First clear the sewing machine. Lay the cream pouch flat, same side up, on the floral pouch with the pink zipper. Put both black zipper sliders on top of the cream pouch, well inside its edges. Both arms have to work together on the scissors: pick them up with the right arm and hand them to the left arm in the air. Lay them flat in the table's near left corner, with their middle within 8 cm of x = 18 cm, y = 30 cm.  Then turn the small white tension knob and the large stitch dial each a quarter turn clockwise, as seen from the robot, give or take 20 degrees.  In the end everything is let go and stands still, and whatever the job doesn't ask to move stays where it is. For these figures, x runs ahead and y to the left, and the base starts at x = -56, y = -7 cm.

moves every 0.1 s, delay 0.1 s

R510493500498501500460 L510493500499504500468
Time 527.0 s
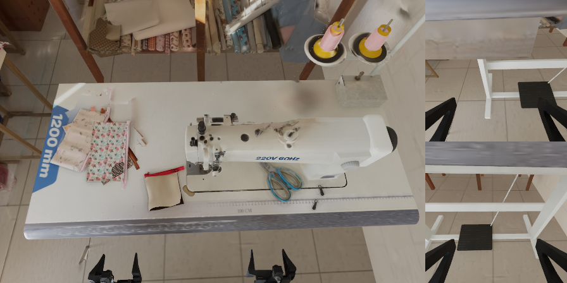C567 R547734253501537593600498500099e558731133 L428736252497537593600503502099e420731131

R523485501498503500460 L519484500498508501468
R533474504500504500474 L527474502499511501482
R539468505500505500495 L528465505501512501500
R538468504499505500500 L529465504500512501500
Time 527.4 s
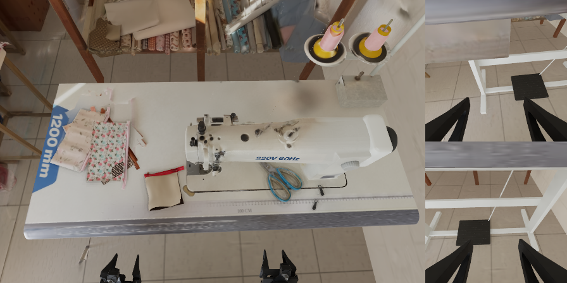C567 R554732253503544590600499497057e561730135 L435733251506544590600504491066e419731134

R536469504500505499500 L529467503500511500500
R536469504500504499500 L529467502500512500500
R536471503499504500500 L529469502500512501500
R538469503499505499500 L528468502501511501500
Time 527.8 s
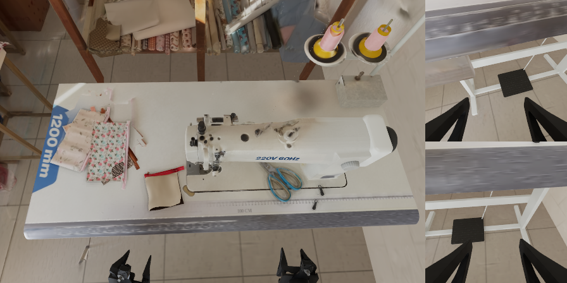C567 R566724254507549587600499492058e568728139 L447725252521548585597503475066e417731141

R536470503499505500500 L530469501500512500500
R536469504500505500500 L530469501500512501500
R537470503499505500500 L529469502499512501500
R537472503499505499500 L530471502499513500500
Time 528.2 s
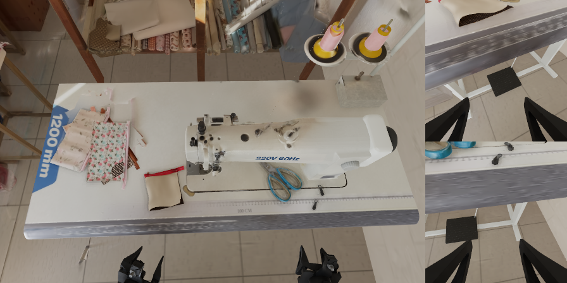C567 R579716254512554583599500487058e576725144 L459716253534552578591502459066e417730151

R538474503499505499500 L530472503500512501500
R538479503498505501500 L531477504499512502500
R541482504497505501500 L534480506499514501500
R542485505497506501500 L536484508498514501500
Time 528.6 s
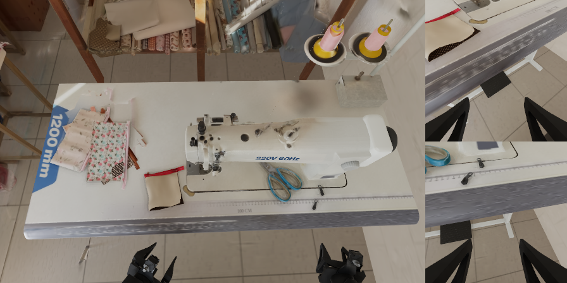C567 R592708255515558580598499482058e584721149 L470706254546555570582503444066e417727165

R543486505497506501500 L534491510496513502500
R541490504496505502500 L535493510496513502500
R544491504496506501500 L535494512497513503500e499481539
R544492505496506501500e526478507 L536496512496513503500e497478540
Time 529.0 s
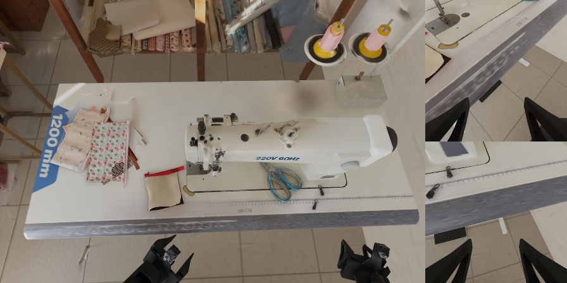C567 R606704257519564575597499476058e592715154 L484702257557559558570503429066e419722179

R542493505496506502500e527476506 L531499513497513505500
R529495502497504500500 L515502509497507503500
R521497503498503501500 L514503508496505502500
R520499504497502502500 L520501505497508502500e498483522
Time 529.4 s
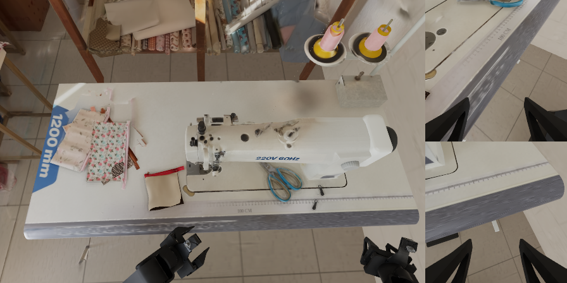C567 R620701257523567570595499469058e600708156 L494700261562563547559503419066e420714192

R523497504497503502500 L522497508498508502500e497478526
R520494502499503500500e516483500 L512498506499505503500
R514496502e515485498 L505504506498503502500
R513498501498501499500 L507505503498504501500
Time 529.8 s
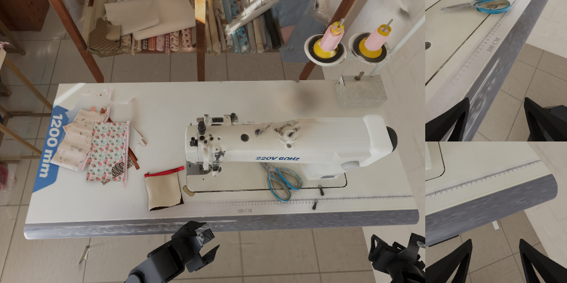C567 R626701259523570568594501467058e603704157 L501698263565564540551502414066e420709199

R513500500498502501500 L508501504498503502500e494485514
R511499502 L508498504499503501500e493484515
R511496502500501500500 L504500504500503503500
R511495502499502500500e512486499 L503503504498502502500
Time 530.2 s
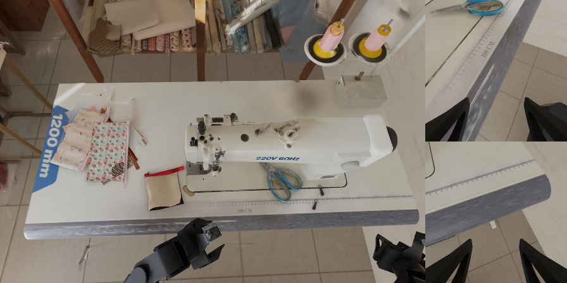C567 R629701259524571566594500465058e606702157 L505698264567565536546502411066e420705203

R511495502e513484499 L506503502498503501500
R510495501 L505500503e495488509
R506497501 L504500501e495490507
R503498501 L498502501
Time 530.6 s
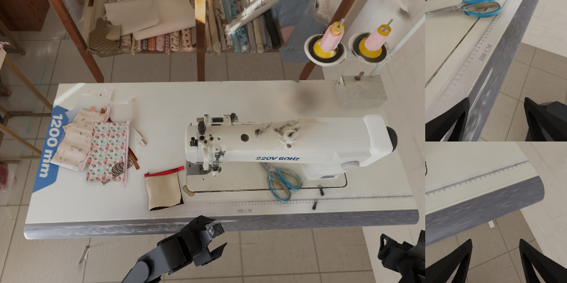C567 R632701259525573564593499464058e609698157 L507698265568566533543500410066e419702205

R502497501 L496503501
R502497501 L498503501
R502497501 L498502500
R502498501 L498502500
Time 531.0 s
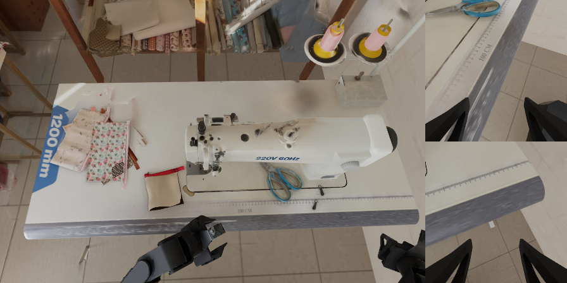C567 R632701259525572564593500464058e609698157 L507698265567566533543501410066e419701206

R502498500
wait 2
B503504499
B506508499
B509512499
B511515500
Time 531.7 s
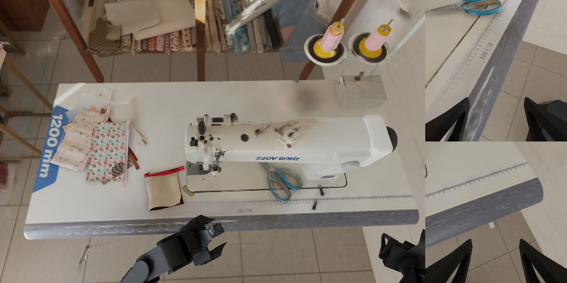C567 R632700259525572564593500464058e609698157 L506699265567567533543501410066e418701206

B512516500
B513517500
B513517500
B513517500
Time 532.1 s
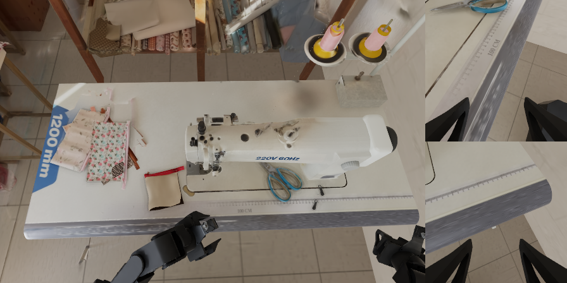C567 R628700262525572564593500464058e605698160 L502699268567567533543501410066e414701209

B512517500
B512516500
B512516500
B512516500
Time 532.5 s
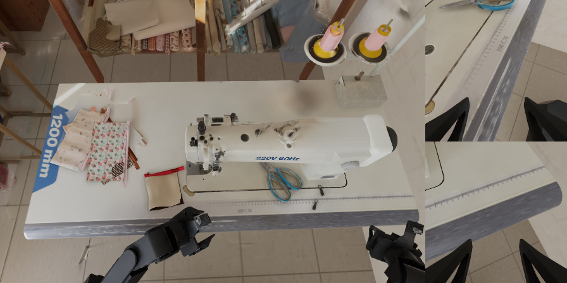C567 R624700265525572564593500464058e601698163 L498699271567567533543501410066e410701212

B512516500
B512516500
B512517500
B512517500
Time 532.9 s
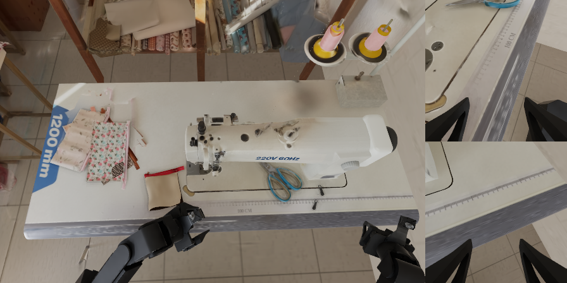C567 R621700268525572564593500464058e597698166 L494699274567567533543501410066e406701215

B513517500
B513517500
B513516500
B512516500
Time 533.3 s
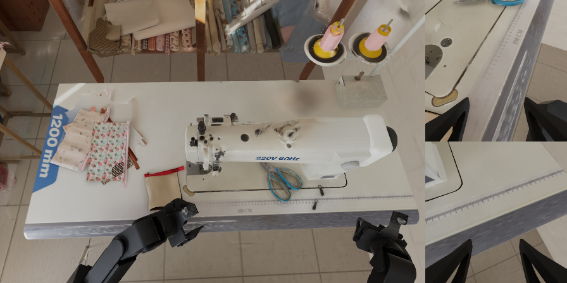C567 R617700271525572564593500464058e593698169 L490699277567567533543501410066e402701218

B512516500
B512516500
B512516500
B512517500
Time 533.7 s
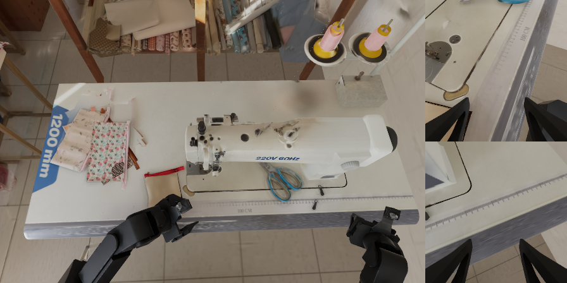C567 R613700274525572564593500464058e589698172 L487699280567567533543501410066e398701221

B512517500
B512517500
B513517500
B513516500
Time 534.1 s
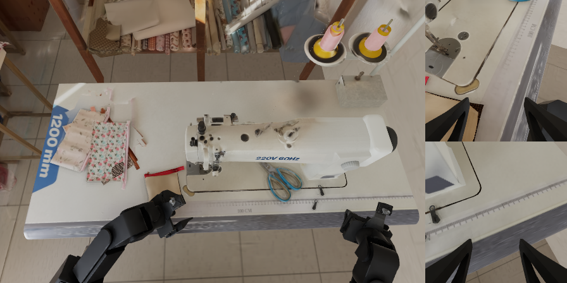C567 R609700277525572564593500464058e585698174 L483699283567567533543501410066e394701224

B513516500
B512516500
B512516500
B512517500
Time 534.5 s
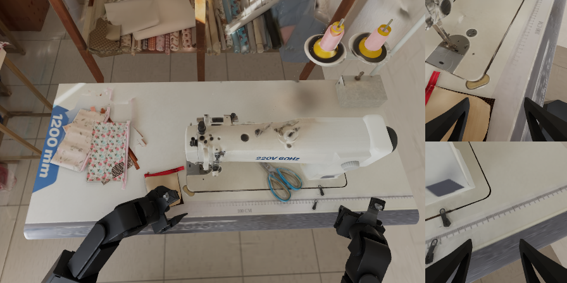C567 R605700280525572564593500464058e581698177 L479699286567567533543501410066e390701227

B512517500
B513517500
B513517500
B513516500
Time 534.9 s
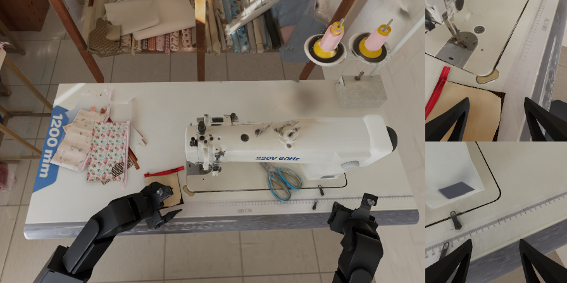C567 R601700282525572564593500464058e577698180 L475699288567567533543501410066e386701229

B512516500
B512516500
B512516500
B512517500
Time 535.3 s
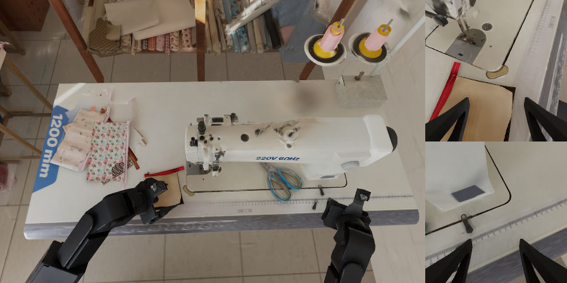C567 R597700285525572564593500464058e573698183 L471699291567567533543501410066e383701232

B512517500
B512517500
B512517500
B513516500
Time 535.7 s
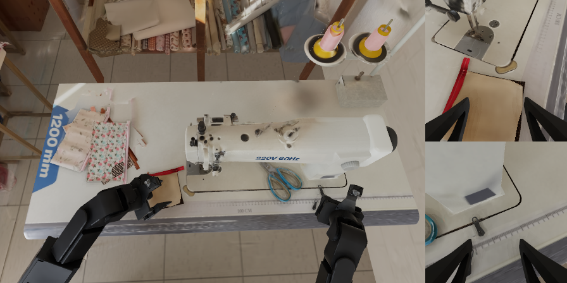C567 R593700288525572564593500464058e570698186 L467699294567567533543501410066e379701235

B510512500
B507508500
B504505500
hold
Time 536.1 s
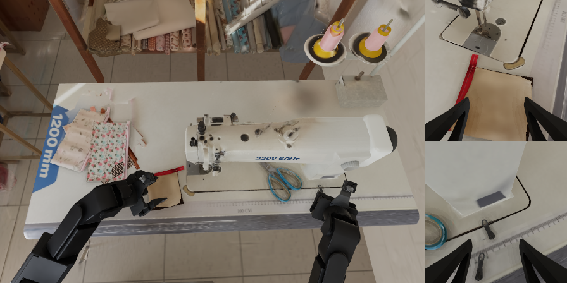C567 R590700291525572564593500464058e566698188 L464699297567567533543501410066e376701237

hold
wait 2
L504508501500498501500
L507517502500496501500
L507523500
